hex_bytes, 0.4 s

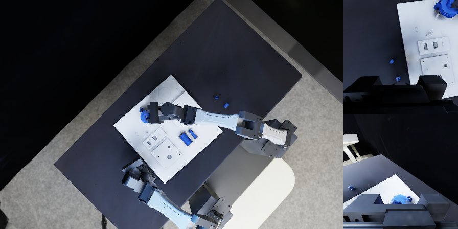R -114 1357 104, -90 42 -5, -5 1 100, 30. L -120 1380 -177, -19 92 33, 84 -2 54, 33. Camera 1428, 0 100 8, 100 0 0

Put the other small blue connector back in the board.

7FB801804800800800BE78008008008008008008FE
